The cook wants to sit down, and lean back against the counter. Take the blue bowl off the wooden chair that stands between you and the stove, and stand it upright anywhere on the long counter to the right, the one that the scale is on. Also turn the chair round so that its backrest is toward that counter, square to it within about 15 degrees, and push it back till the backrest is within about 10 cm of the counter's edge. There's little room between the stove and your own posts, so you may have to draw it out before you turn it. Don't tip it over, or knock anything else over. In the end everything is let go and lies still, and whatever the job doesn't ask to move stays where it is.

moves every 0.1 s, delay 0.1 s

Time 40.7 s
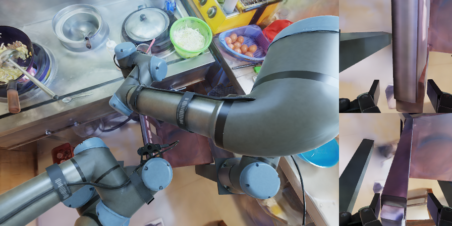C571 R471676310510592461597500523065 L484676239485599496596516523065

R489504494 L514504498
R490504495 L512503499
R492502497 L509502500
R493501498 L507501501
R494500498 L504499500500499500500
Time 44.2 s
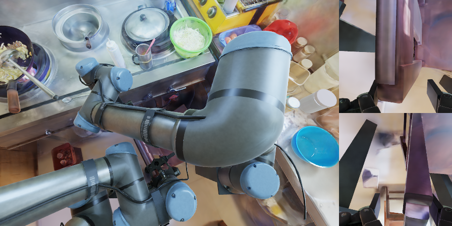C571 R451676295523589460587500550065 L492676235478597511584513552065

R496499497
R496500497500499500500
R497500497 L501500500501499501500
R496500497
R497500497500498500500 L501499500501498501500
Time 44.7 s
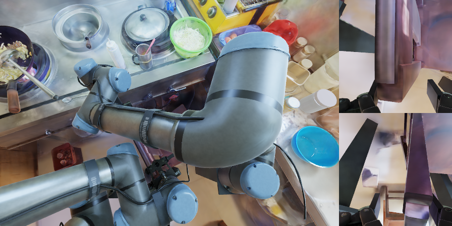C571 R450675294524589460586500551065 L493676235477596513584513553065

R496499497
R496499496 L501499499501498500500
R497499497
R497500497499499500500 L500500499502499501500
R497500497
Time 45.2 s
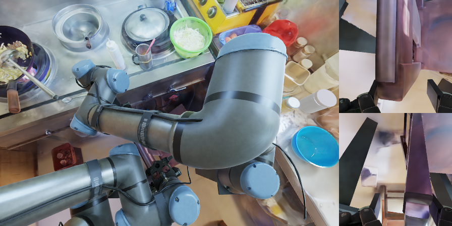C571 R450675293525589461585499552065 L493676235476596513583513555065

R497500498
R498500498
hold
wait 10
R503502501501499501500 L497502497497499498500
R508503502 L494503494494499497500
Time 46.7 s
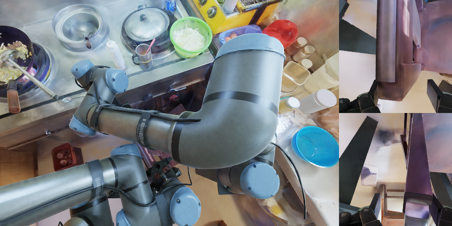C571 R449675293525588460585500553065 L493676235476596514582513555065

R512505503 L491505491492499495500
R513503504501500501500 L490505491492500495500
R511503504 L490505491493500495500
R510502504 L492504492494500496500
R507501504 L494502494497500498500
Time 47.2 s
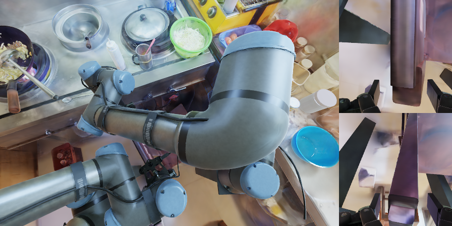C571 R454678294524589462585500553065 L489677232482598503583513554065

R506500504 L495501496
R503499505501501501500 L493501499499501501500
R501498506501502501500 L491501500499502501500
R500498508501504501500 L488501503498504501500
R500498510501505500500 L487500504498504501500
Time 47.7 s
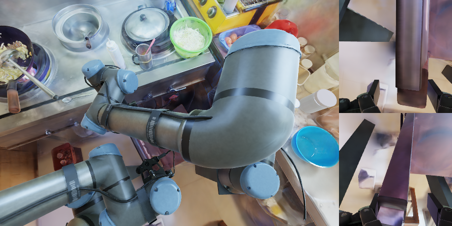C571 R456678296523589462585500552065 L487677231483599501584514553065

R500498512501505500500 L486500505497505502500
R500498512501505500500 L486500504498504502500
R500499512500505500500 L486500505498505501500
R500500512500505500500 L486500505498505501500
R500500512500505500500 L486500506498505500500
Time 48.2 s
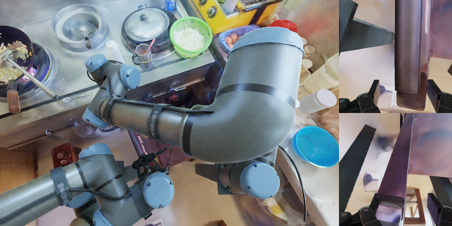C571 R455677300520590461589500545065 L481677233482598500587516546065

R501500512501505500500 L487500506498505500500
R501499512501506500500 L486500506498505500500
R501499511501505500500 L487500506498505500500
R501499512501505500500 L487500506499505500500
R501499511501505500500 L487500506499505500500
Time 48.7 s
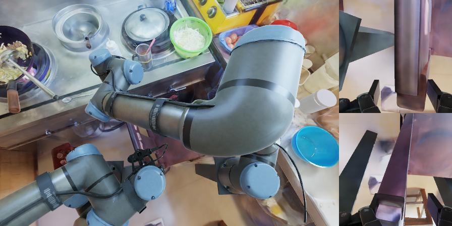C571 R455677305516590460592500538065 L476676236482598498591517538065

R501499512501505500500 L487500506499505500500
R501499512500505500500 L487500506498505500500
R501499512500505500500 L488500507498505500500
R502499512501506500500 L488500507498505500500
R503499511502505500500 L488500507499504500500
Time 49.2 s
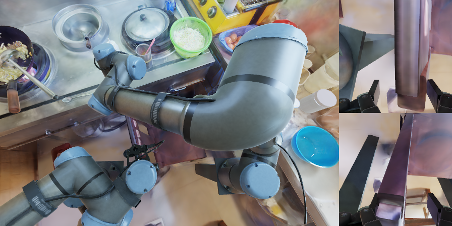C571 R456676310513590459595500531065 L471676240482598498594517531065

R503499511502505501500 L488500507499504500500
R504499511501505500500 L488500507499505500500
R504499511501505500500 L488500507498505500500
R503498511501505500500 L488500507498505500500
R503499511502505500500 L489500508498505500500
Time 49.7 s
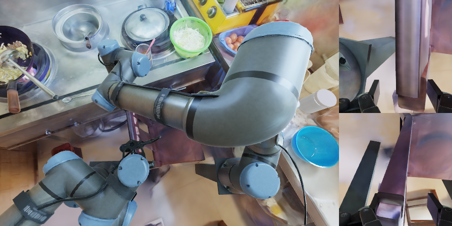C571 R457676315509591460597500523065 L466675243483598497596517523065

R503499511502505500500 L489501508499505500500
R504499511502505500500 L489500508500505500500
R505498511501505500500 L489500508500505500500
R505498511501505500500 L489500508500505500500
R504498507501504500500 L493501505500503501500
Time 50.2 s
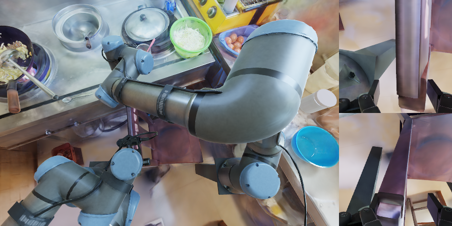C571 R458676319506592462599500516065 L462675247483599498597517515065

R503498507501503501500 L493501505500503501500
R503498506501503501500 L493501505500503501500
R503498507501503500500 L493500506499503500500
R503498506501503500500 L493500505500502500500
R503498506501503500500 L494500505500503500500
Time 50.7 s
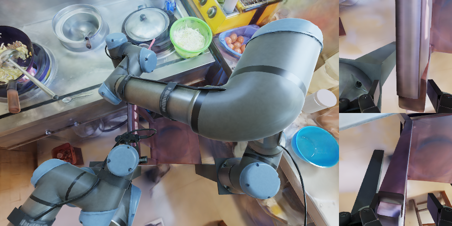C571 R459675322504593462599500511065 L459675249483598498598517511065

R503498507501503500500 L494500505500503500500
R503498505 L495501504
R503498505501503500500 L495501503500502500500
R503498504 L496501503
R503498504501503500500 L496500503500503500500
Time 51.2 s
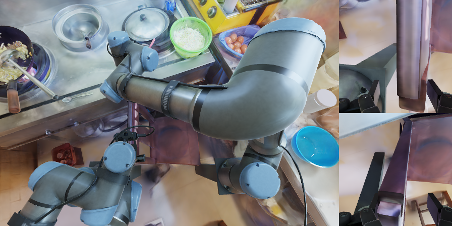C571 R460675324503593463600500507065 L457675252483599499598517507065

R504498504 L496500503
R503499503500502500500 L497500503
R504499503 L497500502500501501500
R503499503500502500500 L498501502
R504499503 L497500503500502501500
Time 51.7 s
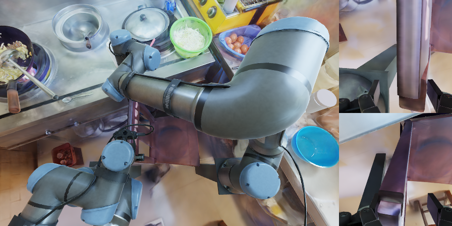C571 R460675325501593463600500504065 L456675253483599499598517504065

R504499503501502500500 L497501503
R504499503 L497500502500502500500
R504499502501502500500 L497500502
R503499502 L498501501
R503498502 L498501501500501500500
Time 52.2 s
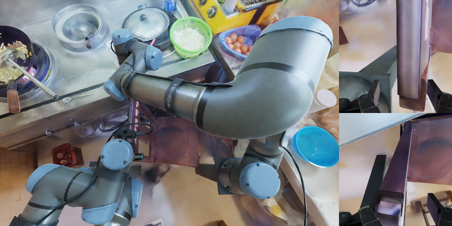C571 R461675326500593464600500502065 L455674254483598500598517502065

R503498502500502500500 L498501501
R504498502 L498501502500502500500
R503498502 L498501502
R503499502501501500500 L498501502
R503499502 L497501502500501500500
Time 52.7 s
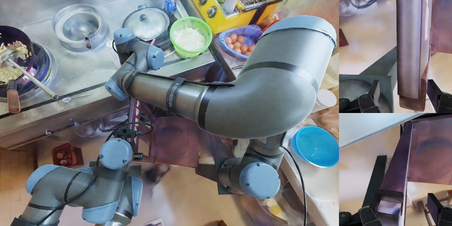C571 R462675327500593464600500500065 L455674255483599500599517500065

R504499502501502500500 L497501502
R503499502 L498501501
R502499501
hold
hold
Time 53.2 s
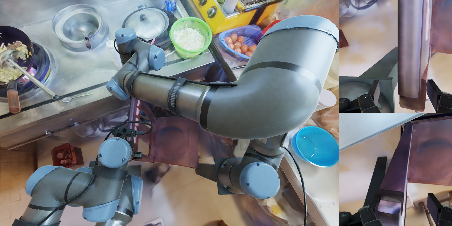C571 R463675327499594465600501498065 L454674256483599501599517499065

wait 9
R497499500 L503501499
R493500499 L507502498
R493504495 L507505494
R496508491 L504508492
R500509490 L500509490
R502508491 L499508491
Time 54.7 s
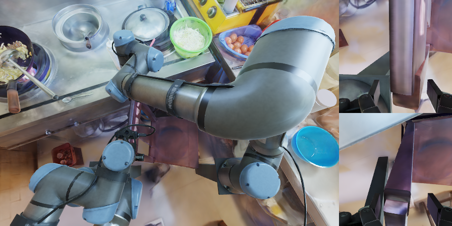C571 R461676326499594465600500498065 L456676253483598501598517499065

R505504494 L496504495
R507501497 L494503498
R506498501500501500500 L494501502500502500500
R506499504501502500500 L495500503
R507499505501504499500 L495500506500504501500
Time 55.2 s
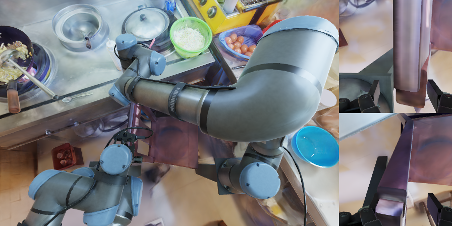C571 R463678324499594465600501498065 L454678252483599501599517498065

R509499507501505499500 L494500508500504500500
R509499507501505499500 L495500509500505500500
R510499507501505500500 L494499509500505500500
R510499507502505500500 L495499508500505500500
R511499507501505500500 L495499509500505500500
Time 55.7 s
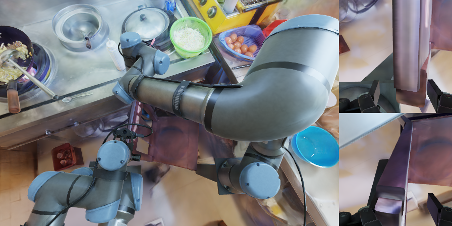C571 R466677327496594467600500491065 L452677256483599502598517491065

R510499506501505499500 L496500509500505500500
R510499506501505499500 L496500509500505500500
R510498506502505499500 L496500509500505500500
R511498506502505500500 L496499509500504500500
R511498506501505500500 L497499509500505501500
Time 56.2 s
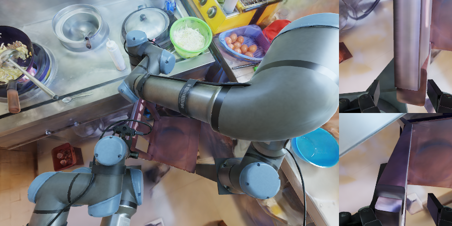C571 R470677329495595469599500483065 L450677260483599503597517483065

R511498505501505500500 L496499509500505501500
R500500500500500500500 L500500500500500500500
R500500500500500500500 L500500500
R498500499 L503500494500497500500
R502500501
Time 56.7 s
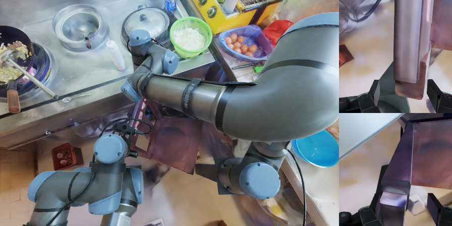C571 R471677330494595470598500480065 L450677260483598504597517481065

hold
hold
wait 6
R500501503500502500500 L499502504500501499500
R501502505501503500500 L497504509500503499500
R502502506501503500500 L496505510500504500500
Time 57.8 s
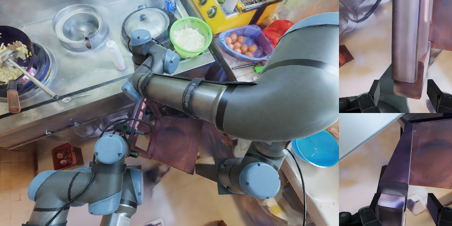C571 R472677331493595470598500478065 L450676261483599504597517480065

R502503504501502499500 L496505508499504500500
R503502502 L495503504
R504502500 L495502502
R505501501500501500500 L496501502500501501500
R507500502501502500500 L497500503500502501500
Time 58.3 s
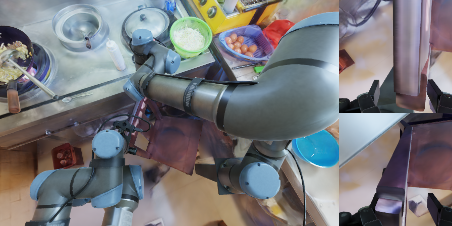C571 R473677332493596471597500476065 L448678264484599504596516476065

R509500504501504500500 L497500506500504501500
R510500504501505499500 L497500507500505500500
R511500505501505499500 L497500509500505500500
R511499504501505499500 L497500509500505500500
R512499504501505499500 L498500509499505501500
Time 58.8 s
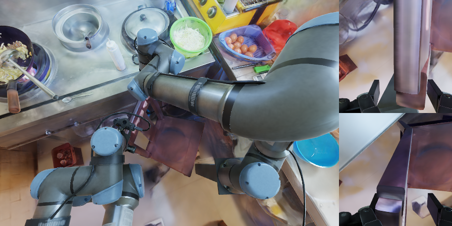C571 R476677334491596473595500470065 L447677267484599506594517471065

R511499504501505499500 L498499509500505501500
R512500505501505499500 L498499509500505501500
R512500505501505500500 L497499510500505500500
R512499505501505500500 L498500511500505500500
R512499505501505499500 L498499511500505500500
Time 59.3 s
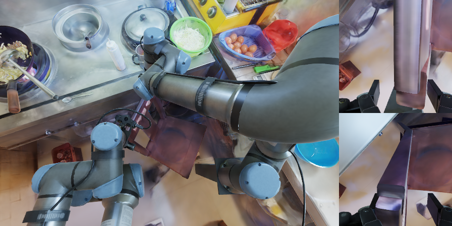C571 R481677336489596476593501462065 L447677272485599507591517463065

R511499505502505499500 L499499512500505500500
R512500505502505499500 L499499512500505500500
R512500505502505499500 L499499512500505501500
R512499505502505498500 L499498512500505501500
R512499505502505498500 L499498512500505501500
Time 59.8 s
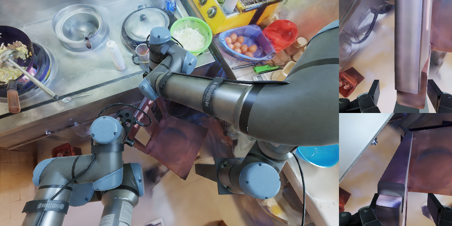C571 R486676338489597479589501455065 L447677277485599508588517456065

R512499505502505498500 L499499512500505500500
R512500505501505499500 L499499512500505500500
R511500505502505499500 L499499512500505500500
R512500505502505499500 L499498513500505499500
R511499505502505498500 L499499513499505499500
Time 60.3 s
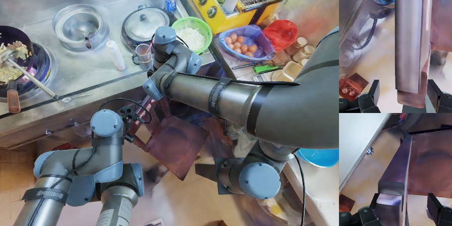C571 R490676340489598483586501448065 L447676282486599509585516449065

R512499505501505498500 L499498514499505498500
R511499505501505498500 L500499514499505499500
R512500504502505499500 L500498513499505498500
R512500504502505499500 L500499513499505499500
R512499504502505499500 L500498513499505498500
